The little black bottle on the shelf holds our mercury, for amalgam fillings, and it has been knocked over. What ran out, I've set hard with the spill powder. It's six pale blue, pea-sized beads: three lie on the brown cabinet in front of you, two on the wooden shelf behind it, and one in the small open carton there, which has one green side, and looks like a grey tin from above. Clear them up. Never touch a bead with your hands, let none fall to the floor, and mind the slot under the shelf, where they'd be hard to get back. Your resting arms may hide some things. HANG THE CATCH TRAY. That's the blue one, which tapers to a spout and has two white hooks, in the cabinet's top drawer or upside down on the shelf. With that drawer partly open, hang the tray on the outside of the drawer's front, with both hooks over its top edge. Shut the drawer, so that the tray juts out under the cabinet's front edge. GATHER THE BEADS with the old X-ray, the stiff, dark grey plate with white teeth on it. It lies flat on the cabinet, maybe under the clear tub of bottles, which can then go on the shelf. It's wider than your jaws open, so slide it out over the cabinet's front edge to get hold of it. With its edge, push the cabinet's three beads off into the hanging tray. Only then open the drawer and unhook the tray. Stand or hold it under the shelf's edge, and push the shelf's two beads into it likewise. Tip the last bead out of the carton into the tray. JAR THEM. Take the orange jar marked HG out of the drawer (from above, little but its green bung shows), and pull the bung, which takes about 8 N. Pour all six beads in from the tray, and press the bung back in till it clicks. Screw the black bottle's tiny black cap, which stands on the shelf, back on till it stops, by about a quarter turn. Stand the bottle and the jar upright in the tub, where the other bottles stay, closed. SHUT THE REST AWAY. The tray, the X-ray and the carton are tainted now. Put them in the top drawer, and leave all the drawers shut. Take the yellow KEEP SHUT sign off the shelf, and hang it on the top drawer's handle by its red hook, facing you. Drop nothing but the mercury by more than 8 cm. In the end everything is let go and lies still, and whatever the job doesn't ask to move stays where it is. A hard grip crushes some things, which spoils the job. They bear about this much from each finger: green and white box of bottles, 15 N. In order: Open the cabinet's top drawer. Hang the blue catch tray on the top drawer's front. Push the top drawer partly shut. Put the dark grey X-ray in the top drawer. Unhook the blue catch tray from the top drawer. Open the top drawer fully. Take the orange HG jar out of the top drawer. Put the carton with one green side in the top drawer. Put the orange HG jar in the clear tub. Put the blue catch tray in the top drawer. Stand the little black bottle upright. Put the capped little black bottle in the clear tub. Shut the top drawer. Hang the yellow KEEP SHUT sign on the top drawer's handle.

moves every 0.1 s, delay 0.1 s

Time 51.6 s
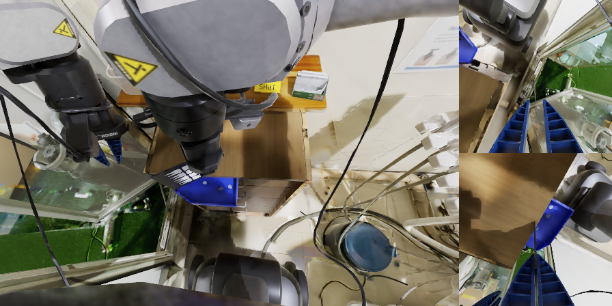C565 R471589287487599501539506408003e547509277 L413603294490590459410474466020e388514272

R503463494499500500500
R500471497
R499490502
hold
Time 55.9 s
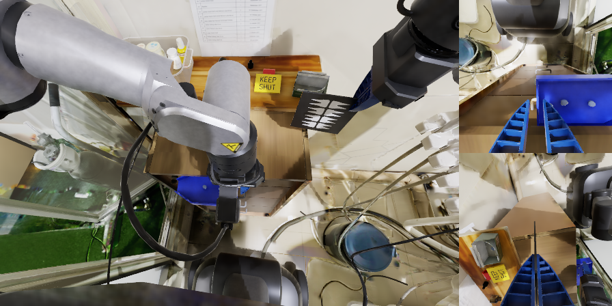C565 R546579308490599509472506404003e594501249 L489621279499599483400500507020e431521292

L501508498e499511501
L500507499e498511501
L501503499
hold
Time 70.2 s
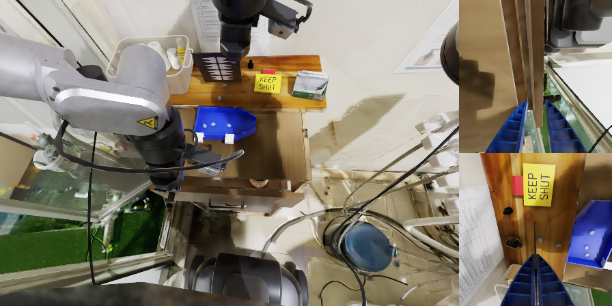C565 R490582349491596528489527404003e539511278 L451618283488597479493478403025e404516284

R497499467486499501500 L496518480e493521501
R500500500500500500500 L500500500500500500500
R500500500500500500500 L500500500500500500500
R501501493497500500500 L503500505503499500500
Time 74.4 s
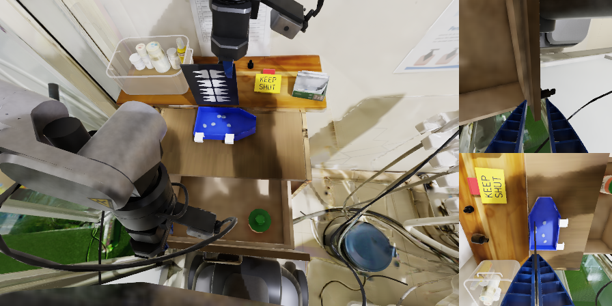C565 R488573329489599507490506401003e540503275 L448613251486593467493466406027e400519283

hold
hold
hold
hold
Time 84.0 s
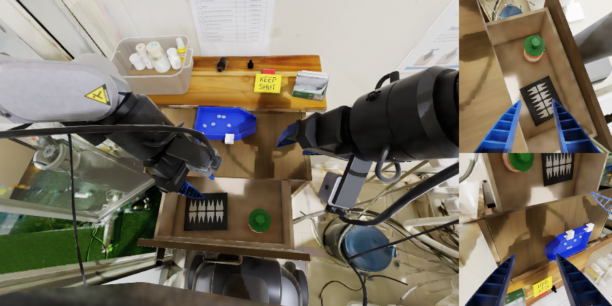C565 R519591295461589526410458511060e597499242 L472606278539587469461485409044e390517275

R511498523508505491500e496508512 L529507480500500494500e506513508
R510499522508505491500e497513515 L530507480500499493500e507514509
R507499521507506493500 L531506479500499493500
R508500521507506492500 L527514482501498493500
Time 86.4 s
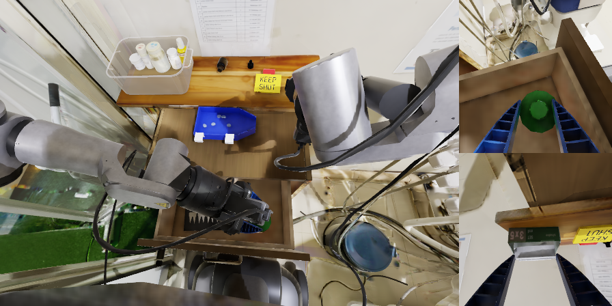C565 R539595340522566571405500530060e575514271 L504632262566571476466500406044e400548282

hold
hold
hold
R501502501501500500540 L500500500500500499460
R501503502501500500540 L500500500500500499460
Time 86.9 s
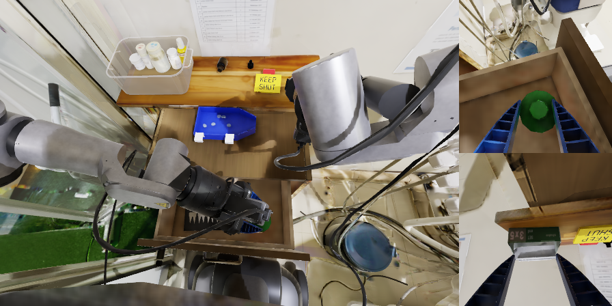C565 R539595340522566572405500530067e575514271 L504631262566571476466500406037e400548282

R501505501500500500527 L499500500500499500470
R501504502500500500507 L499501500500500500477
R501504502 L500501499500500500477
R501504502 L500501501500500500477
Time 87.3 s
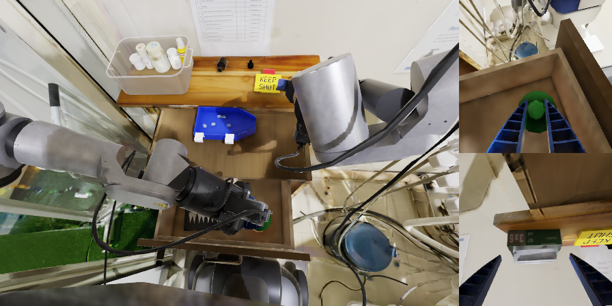C565 R539596341522566572404500530100e575515271 L504631262567571476466500406024e400549282

R502509505
R502513507e502515502
R503513507e503516502
R502509504
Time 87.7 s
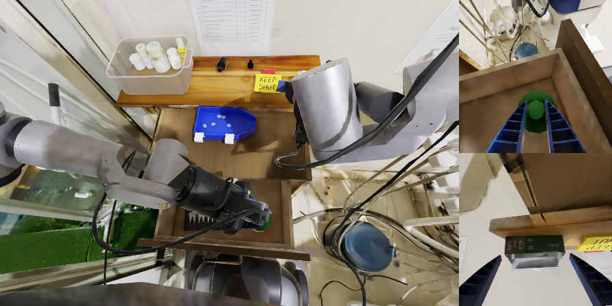C565 R540600343522565572404500529100e575518272 L504631262567571476466500406024e400548282

R501506504
R500505505
R501505505
R502506505
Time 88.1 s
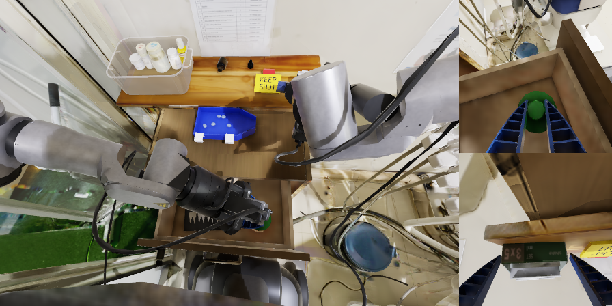C565 R540602345522566572405500530100e575521272 L505631262567571476466500406024e400548282

R502506504e503510500
R502505504e503510500
R501503502
hold
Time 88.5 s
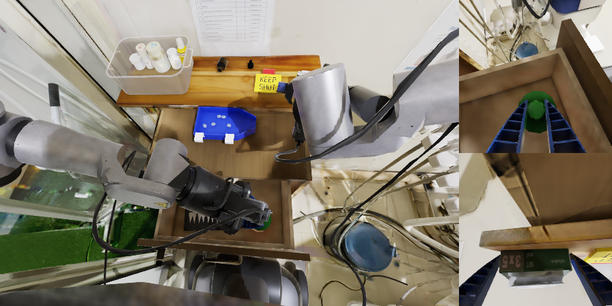C565 R541605346523566572405500530100e576524272 L505631262567571476466500406024e400548282

hold
hold
R500500500500500500495
R500500500500500500495
R500500500500500500495
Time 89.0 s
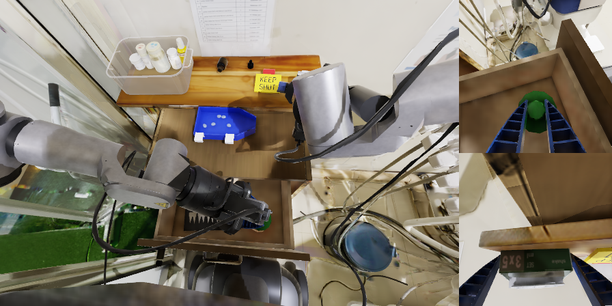C565 R541605347523566572405500530097e576524272 L505631262567571476466500406024e400548282

R500500500500500500495
R500500500500500500495
R500500500500500500495
R500500500500500500495
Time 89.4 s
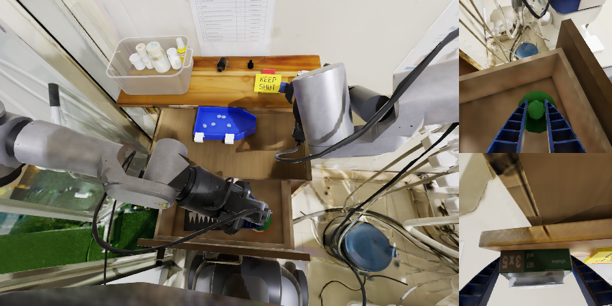C565 R541605347523566572405500530091e576524272 L505631262567571476466500406024e400548282

R500500500500500500495
R500500500500500500495
R500500500500500500495
R500500500500500500495
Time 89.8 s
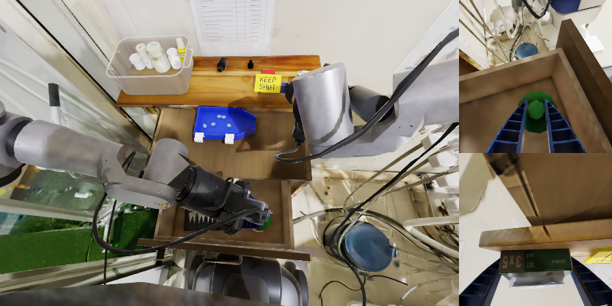C565 R541605347523566572405500530084e576524272 L505631262567571476466500406024e400548282

R500500500500500500495
R500500500500500500495
R500500500500500500495
R500500500500500500508
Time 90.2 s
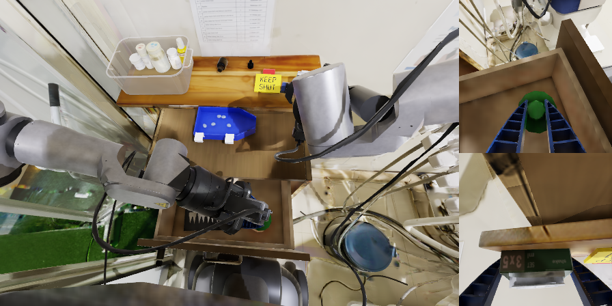C565 R541605347523566572405500530083e576524272 L505631262567571476466500406024e400548282

hold
hold
hold
R494480497499502502500
R489460494497503504500
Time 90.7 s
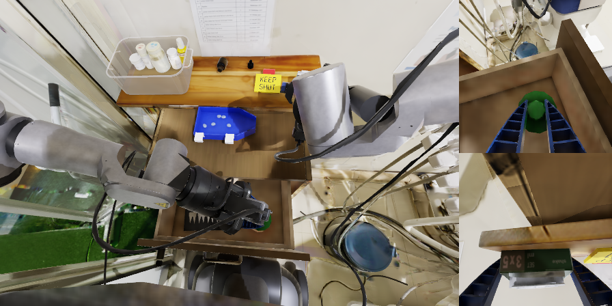C565 R541605347523566572405500530083e576524272 L505631262567571476466500406024e400548282

R474465495496505509500
R466484494493508512500
R475496496495506508500
R476495498496506508500e482488505
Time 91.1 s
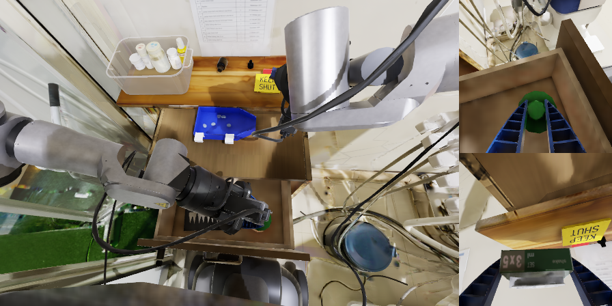C565 R531595343520575563408492539083e572517273 L505631262567571476466500406024e400548282

R471499493492509511500e478487505
R477494498496505508500
R476495498496506508500
R470499493492509511500
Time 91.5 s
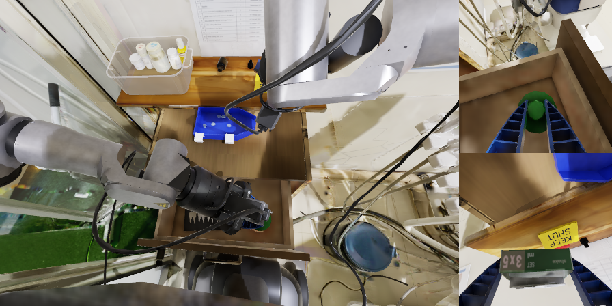C565 R522595341516582555414484548083e565514275 L505631262567571476466500406024e400548282

R475496497495506508500e484492503
R477496497495506508500e485491502
R472497494493509511500
R477497497495506508500
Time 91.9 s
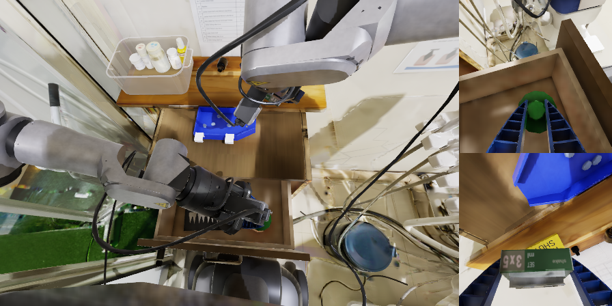C565 R511595338509589545422478559083e559513277 L505631262567571476466500406024e400548282

R476497496495506508500
R470499492492509511500
R476498495494506509500
R478499496494506508500e488498501
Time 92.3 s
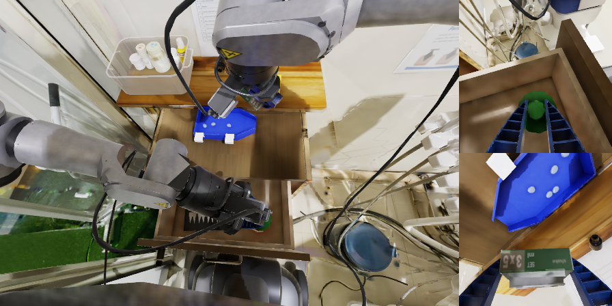C565 R500594336501593536432474569083e554514278 L505631262567571476466500406024e400548282

R470500493492509511500e485499502
R477497497495506508500
R477497496495506508500
R470499493492509511500
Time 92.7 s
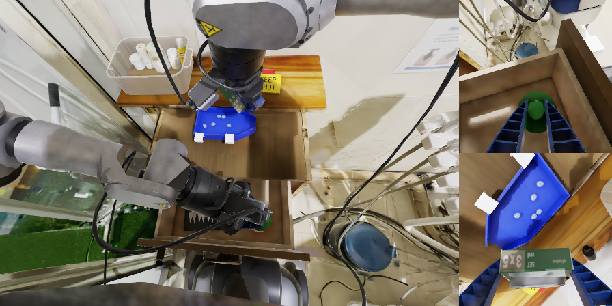C565 R490594334492596528442472577083e550515279 L505631262567571476466500406024e400548282

R477500494494506508500
R478499495494507508500
R470499492492509511500
R476499494494506508500
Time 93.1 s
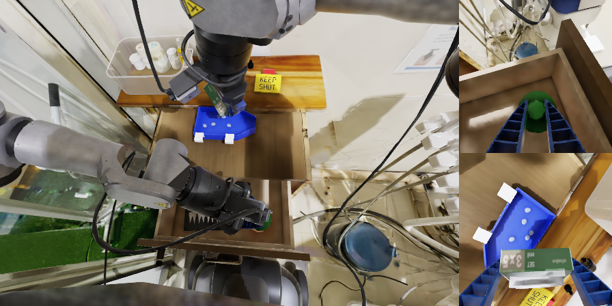C565 R480594331481596520455473585083e546517280 L505631262567571476466500406024e400548282

R478500495494506509500
R471499493492509513500
R474499494493509516500
R484499496496508517500
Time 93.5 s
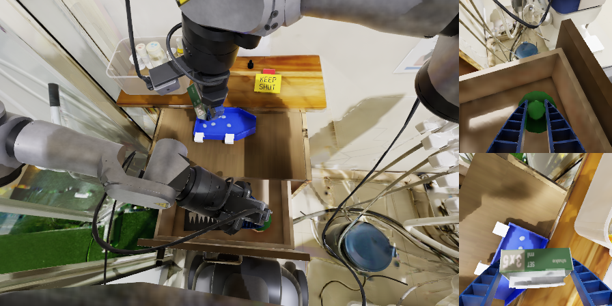C565 R468593329467593514469475592083e545521280 L505631262567571476466500406024e400548282

R497501498499508518500
R502501499501507518500
R506502499501506518500
R505501498501506518500
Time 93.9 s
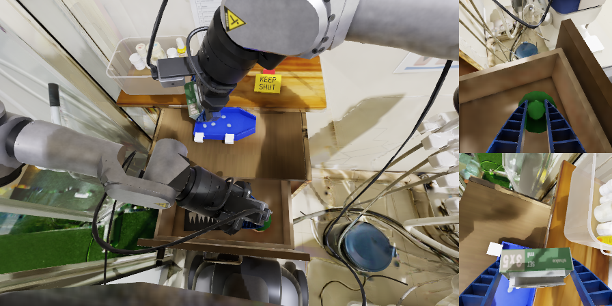C565 R466593330445581520487468594083e558526279 L505631262567571476466500406024e400548282

R506502498501506518500
R505501498501506518500
R506502499501507518500
R505502498501507519500e528531482
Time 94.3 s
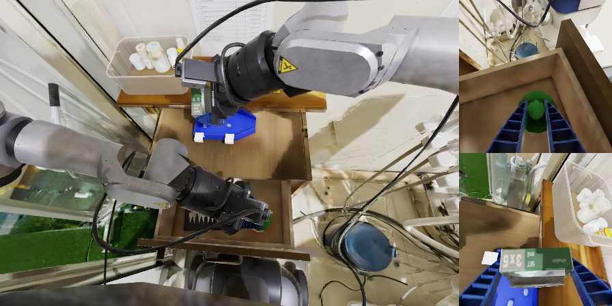C565 R467592331428563528504464593083e572535274 L505631262567571476466500406024e400548282

R505502497501506519500e524534481
R505502498500506519500
R505502499501506518500
R505502500501507518500
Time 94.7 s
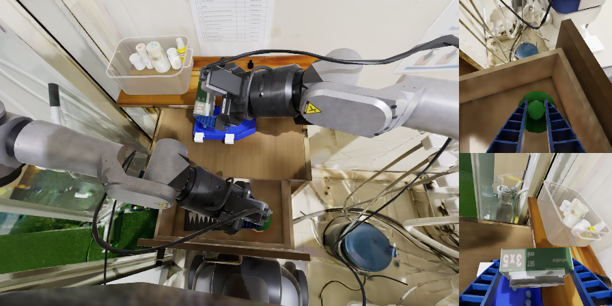C565 R468592331416541537523464590083e581548266 L505631262567571476466500406024e400548282

R506499498501505517500
R507495497501503517500
R507490499501503517500
R510490501501503517500e484559457
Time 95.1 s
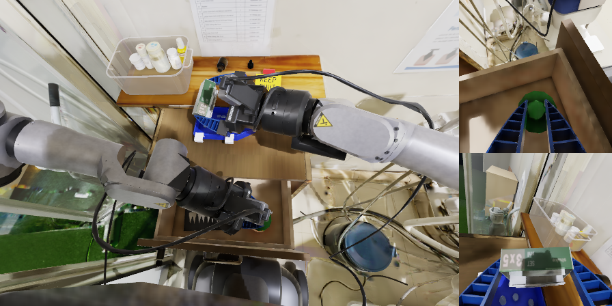C565 R470590330411519542534466588083e582564255 L505631262567571476466500406024e400548282

R509490501501503516500
R509490501501503516500
R508490500502502516500
R508491501502502516500
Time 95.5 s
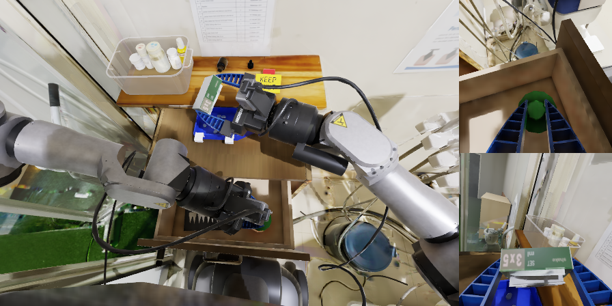C565 R473585329410497544543470585083e574583242 L505631262567571476466500406024e400548282

R506495502500502509500
R503499502499501503500
hold
hold
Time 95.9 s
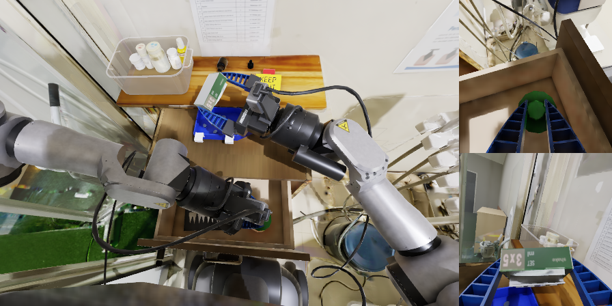C565 R474583330412487546548474584083e568589237 L505631262567571476466500406024e400548282

hold
hold
R501501498498498492500
R503503497497496484500
R504499496500494481500
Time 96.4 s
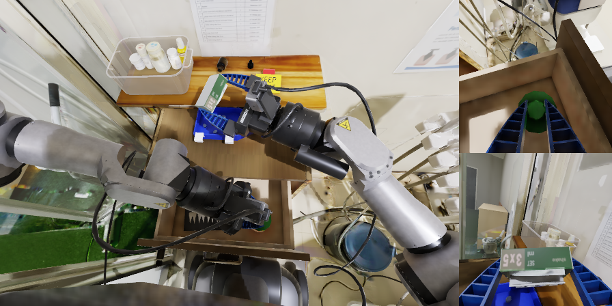C565 R475585330411495545545475586083e573585239 L505631262567571476466500406024e400548282

R503500496499493480500
R503500496499494480500
R503499497500494480500e517452528
R503501496499494481500e508457525
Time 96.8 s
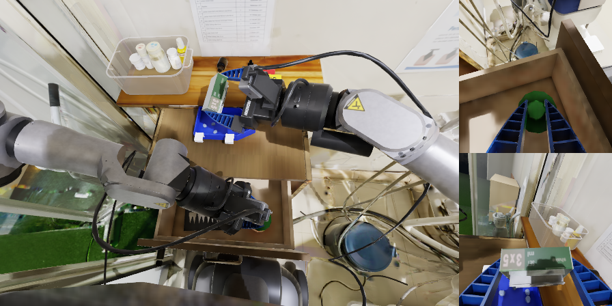C565 R477586329410522538530468590083e586566251 L505631262567571476466500406024e400548282

R503500497498494481500
R505500497499494480500
R506499498499494481500
R514499494501492482500
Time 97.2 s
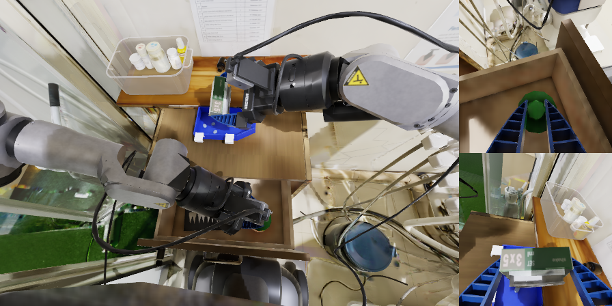C565 R479587327417547529513467593083e587550260 L505631262567571476466500406024e400548282

R521499492503490483500
R529499490505488487500
R533499489506487489500e511493492
R525500494504493493500
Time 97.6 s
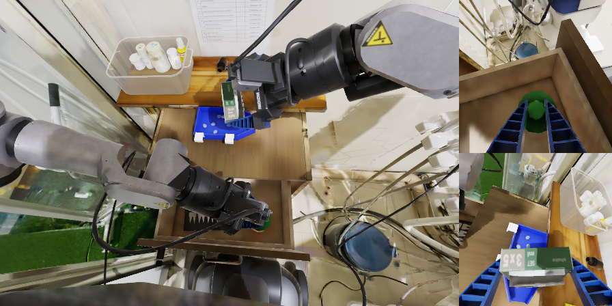C565 R488588322425564518490462592083e588541262 L505631262567571476466500406024e400548282

R520499494504494495500 L500485501
R522500490504492494500 L500470501
R525500490504491493500 L503458502
R516500493503494495500 L504470501
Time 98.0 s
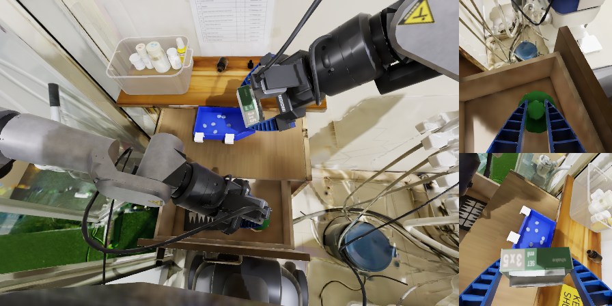C565 R498588319430570514476458588083e592540259 L503625262565572476466499406024e399544282

R516499493503495495500 L504471501
R521499490504492494500 L503465500
R524499490504491493500 L504458502e492481496
R516500494503494496500 L503471501e494489496
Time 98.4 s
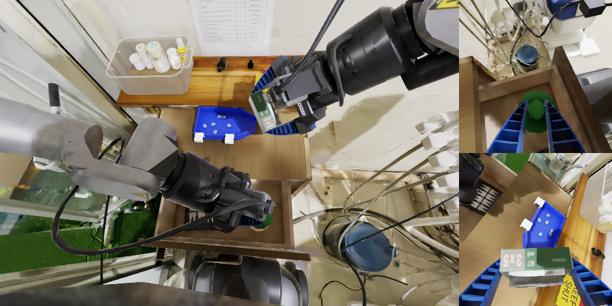C565 R505588315435575510463457582083e594537257 L504613263565572476466499406024e397536282

R516499493503494496500 L503470501
R521500490504492494500 L502465500
R524500489504491492500 L504458502
R516500493503494495500 L503471500
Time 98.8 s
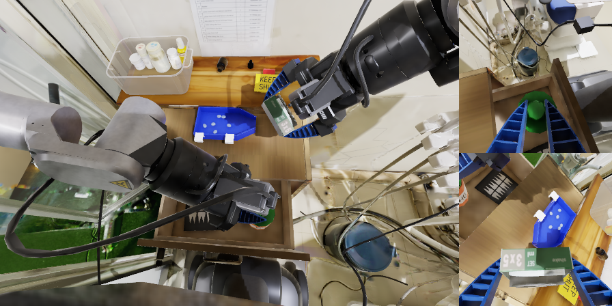C565 R513588311440580507451456576083e597534254 L504601263566571475466499406024e395530281

R516499493503494495500 L503475510
R523499490504491493500 L502473518
R526499489505491493500 L504469525
R523499488505491493500 L504481529
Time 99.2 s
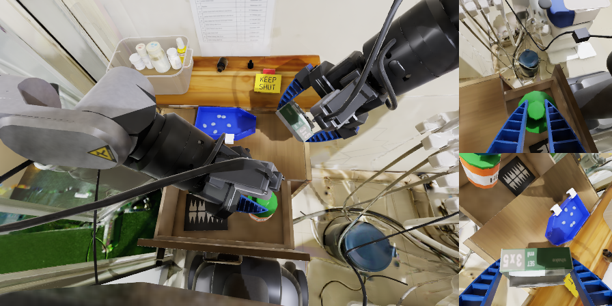C565 R522588308447584505439458567083e599531251 L504591268566571475465499406024e394526280

R521502485504491493500 L504492535
R521502485504491493500 L504497537
R514502490502494495500 L503497523e504512504
R510503487502494495500 L503497524e504512504
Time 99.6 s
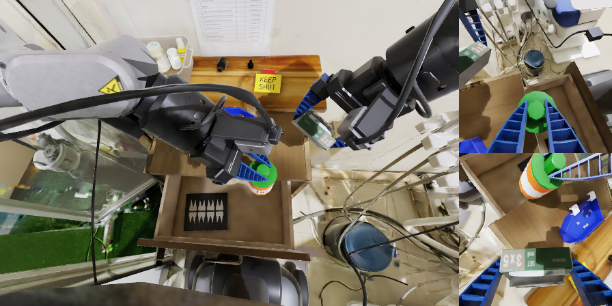C565 R530589302454589504428460557083e602528247 L505589281566571476466500406024e396527281

R509505480503491494500e506487489 L503498530
R511507475504489493500e507485486 L504498538
R508505483503493495500 L504497523
R503506479502493495500 L504500520
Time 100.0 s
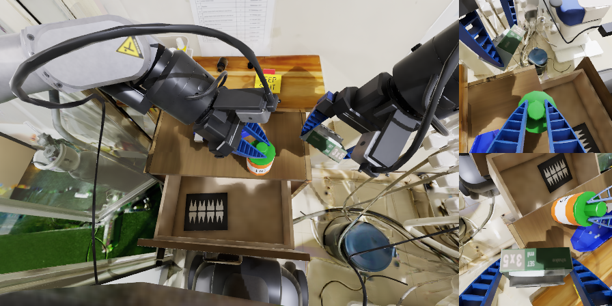C565 R533590295461592502419464546083e604524243 L505589293566571476466500406024e399531284

R501510470502491494500 L503504524
R501512463502489493500 L503506530
R501507477501493496500 L504502517
R498508477502493496500 L504504505
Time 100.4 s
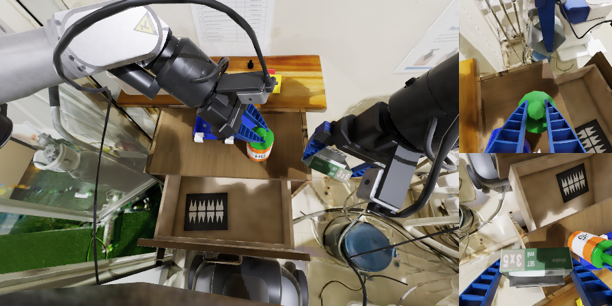C565 R534594285468595501412470536083e606522240 L506592302566571476465500406024e403534286

R496511471503491495500 L503508499
R495514462502489494500 L502511500
R497509476501493496500 L502507499
R487511483501494497500 L502501500e499507499
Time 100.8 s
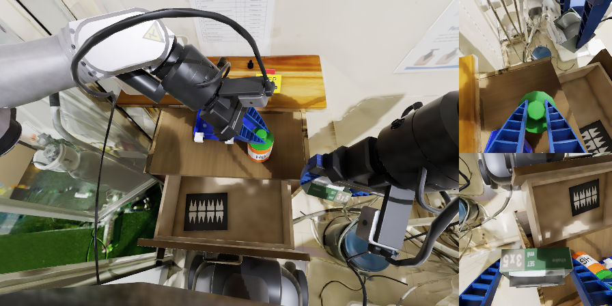C565 R532598274475597501406475523083e606522239 L506596303566571476466500406024e404536286

R478516486502493496500 Le499506499
R470518480502489496500e479513538
R481510487501493497500e485501525
R480509495501495498500
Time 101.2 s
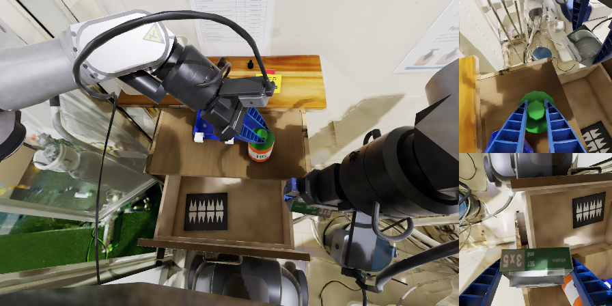C565 R524604268480598501403480514083e601527249 L506596303566571476466500406024e404538286

R473513502501495498500
R466515500501494498500
R477510501501497499500e475500525
R479514500500497499500e475496522
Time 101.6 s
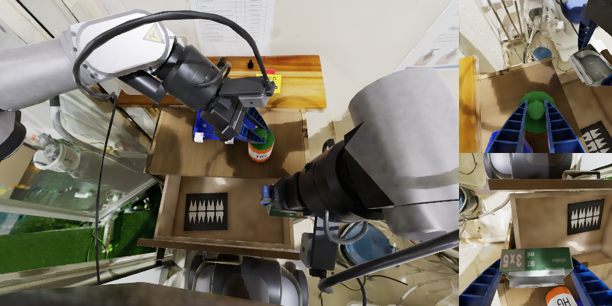C565 R514608268482598502402482508083e591532261 L506596303566571476466500406024e404538286

R478520504501497497500
R473524502501496496500
R483515501500497497500
R490520502500499497500e479499512
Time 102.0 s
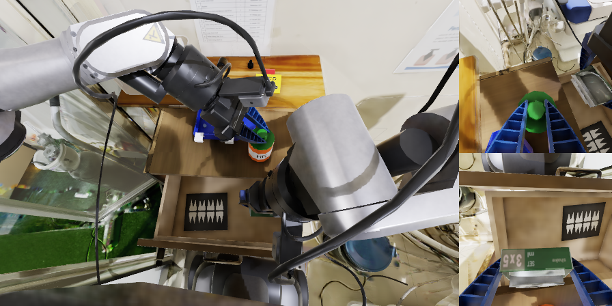C565 R505616270486599502401486504083e579534270 L506596303566571476466500406024e404538286

R492529505500500496500e477501512
R493536504500499495500
R495523503500500497500
R497523503500500496500
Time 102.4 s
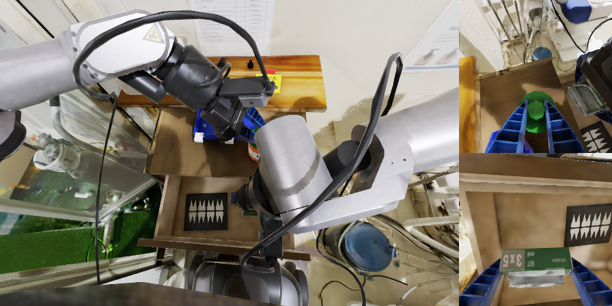C565 R501627272490600502401490502083e570537275 L506596303566571476466500406024e404538286

R497527508501500495500e477505507
R498529507500501494500e476504507
R500515506501500497500
R499511506501500498500
